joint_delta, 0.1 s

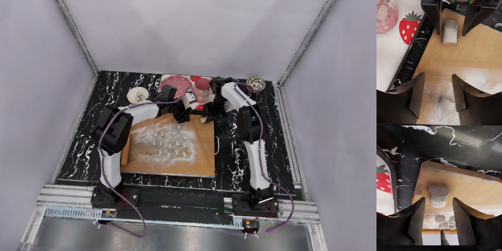R joints 20 139 118 -72 -8 91, 415 -91 42, -7 13 -99, -95 -32 2, 45. L joints -29 114 75 -6 31 25, 401 9 81, 29 -74 -61, -92 -39 2, 45. Camera -162 1 934, 51 0 -86, 4 -100 2

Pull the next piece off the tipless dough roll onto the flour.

R501494495505500503501 L454547553523501488499
